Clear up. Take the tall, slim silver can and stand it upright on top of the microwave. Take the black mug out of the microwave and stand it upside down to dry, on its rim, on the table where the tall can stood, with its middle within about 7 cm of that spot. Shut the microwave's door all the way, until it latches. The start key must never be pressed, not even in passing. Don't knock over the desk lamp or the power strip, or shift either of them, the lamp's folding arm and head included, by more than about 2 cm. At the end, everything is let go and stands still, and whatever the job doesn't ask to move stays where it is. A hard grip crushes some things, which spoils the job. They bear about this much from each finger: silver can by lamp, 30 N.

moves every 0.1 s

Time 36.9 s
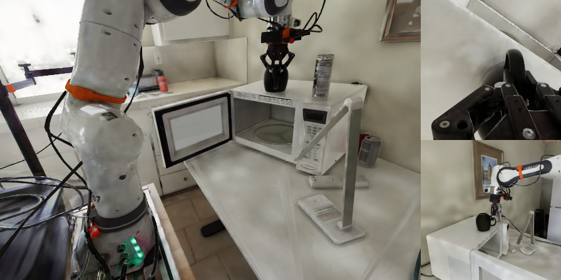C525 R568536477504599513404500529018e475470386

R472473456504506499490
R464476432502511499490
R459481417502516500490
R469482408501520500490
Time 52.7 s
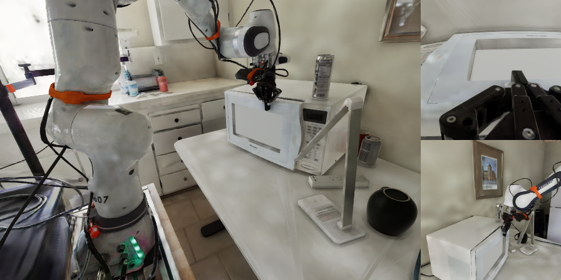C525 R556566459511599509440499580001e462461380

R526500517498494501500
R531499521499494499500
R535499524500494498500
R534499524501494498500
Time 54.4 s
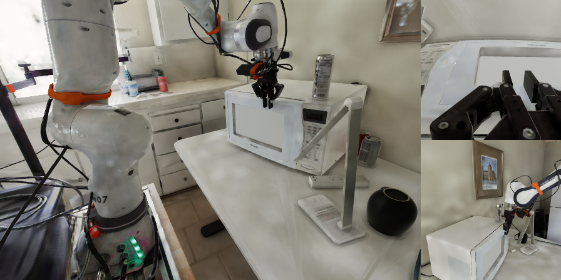C525 R554560455510599508435501576026e460459375

R449452458502499499540
R452460461501499500540
R464477471500499500540
R474491480498499500539
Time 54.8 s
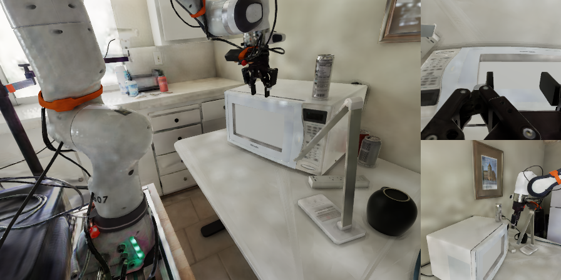C525 R545547447510599511435498576063e452454360

R482501486498499500530
R488504490497499500520
R490504492497499500512
R492502492
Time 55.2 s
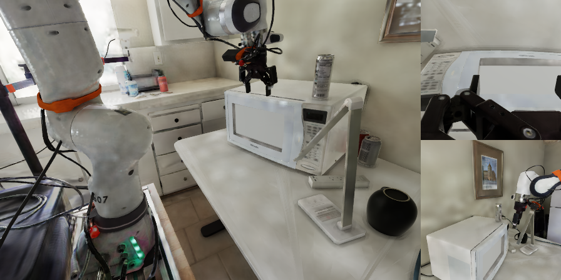C525 R543548446510599510435499576088e451454358

R492500493
R494499495
R496498496
R498498498
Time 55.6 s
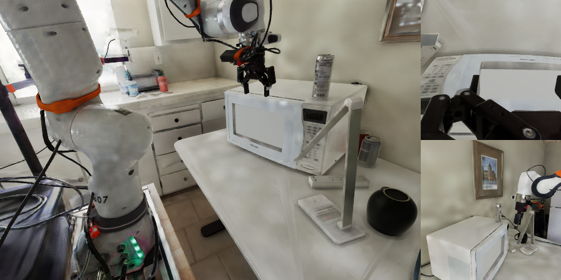C525 R541548444510599509434500575088e450454357

hold
hold
hold
hold
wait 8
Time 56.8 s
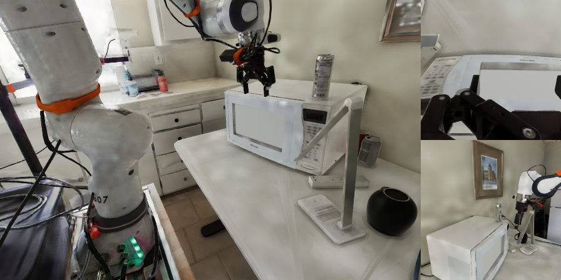C525 R540548444510599509434500575088e450454356

hold
hold
R501499501
R501499501
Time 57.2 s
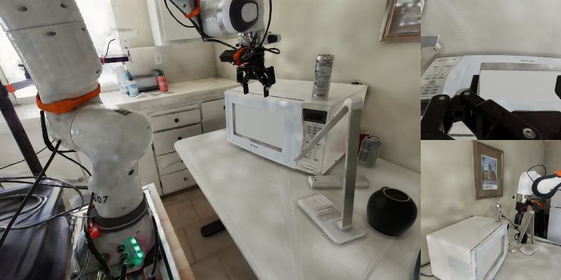C525 R540548444510599508434500575088e450454356

R501499501
R501499501
R501499501
R501499501
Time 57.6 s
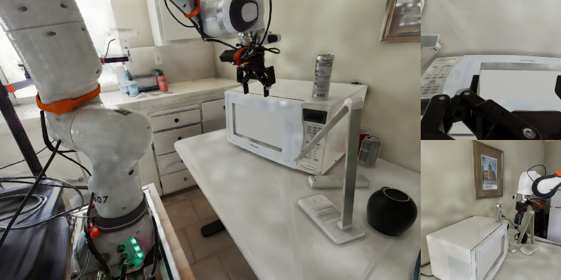C525 R541548444510599509434500575088e450454356

hold
hold
hold
hold
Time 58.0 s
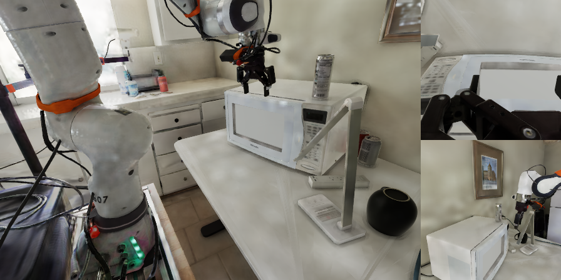C525 R541548444510599509434500575088e450454356

done
